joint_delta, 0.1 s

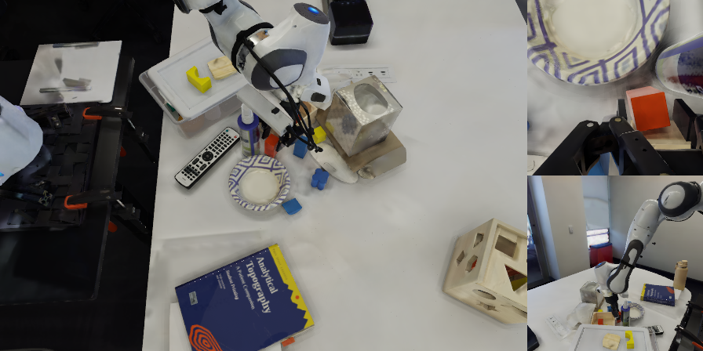R joints -3 55 11 -103 -28 141 -11, 545 68 48, -21 -16 -97, -63 78 1, 48. Camera 493 -391 783, 3 44 -90, 100 -8 -1

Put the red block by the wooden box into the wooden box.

R501499500500500495501459
